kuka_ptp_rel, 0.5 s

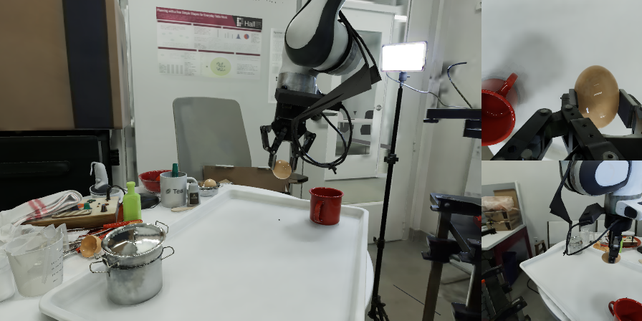R joints -38 25 15 -129 2 156 36, 521 -190 172, 10 12 -99, 88 46 14, 43. Camera 345 485 323, 38 -90 -20, -92 -39 1

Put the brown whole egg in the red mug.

PTP_REL {A1 -1.98, A2 -1.80, A3 -3.55, A4 -2.17, A5 -2.52, A6 -0.99, A7 -2.90}
GRIP(2.9)
